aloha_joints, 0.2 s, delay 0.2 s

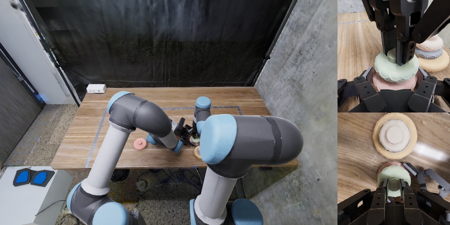R joints -184 -78 124 -135 -90 -204, 467 -149 68, -1 0 -100, -34 94 0, 20. L joints -212 -39 108 -183 -153 64, 471 -145 16, -31 -85 -42, -94 35 0, 72. Camera -121 44 930, 68 -2 -74, -3 -100 0
[-3.698, -0.676, 1.882, -3.189, -2.664, 1.115, 0.85, -3.210, -1.368, 2.162, -2.359, -1.572, -3.561, 0.23]

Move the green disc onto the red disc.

[-3.698, -0.709, 1.891, -3.164, -2.664, 1.115, 1.00, -3.209, -1.408, 2.134, -2.296, -1.572, -3.557, 0.00]
